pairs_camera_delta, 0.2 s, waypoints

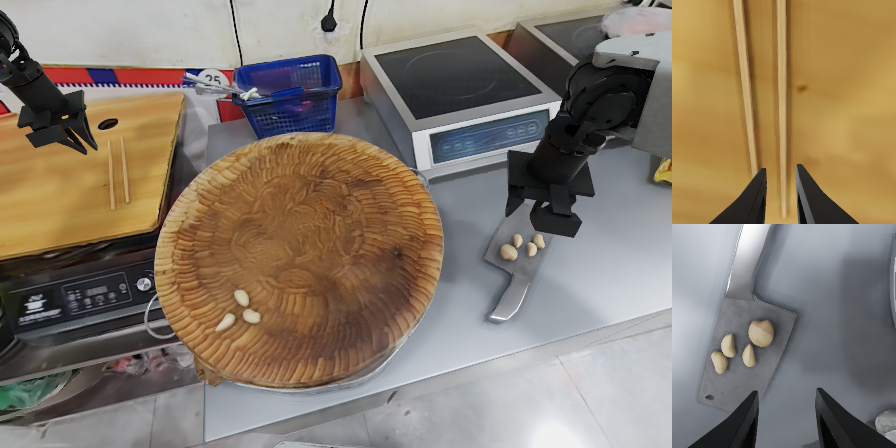R 299 -21 492, 7 59 80, -95 -20 23, 34. L -501 -156 615, 6 58 81, -90 38 -21, 18. Camera 555, -6 -58 -81

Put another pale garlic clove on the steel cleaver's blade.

R: position x=-60 y=+5 z=-26 rotation rx=+0.9 ry=-1.2 rz=-1.3 grip=+1 | L: position x=+0 y=+0 z=+0 rotation rx=+0.3 ry=-0.1 rz=-0.2 grip=+1
